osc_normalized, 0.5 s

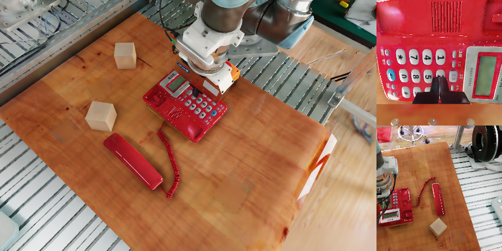R 362 61 67, 0 -15 -99, -2 -99 15, 0. Camera 731 300 653, -40 -28 -87, -62 78 3

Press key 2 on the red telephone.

[-0.005, 0.000, -0.026, 0.000, 0.000, 0.000, 1.00]
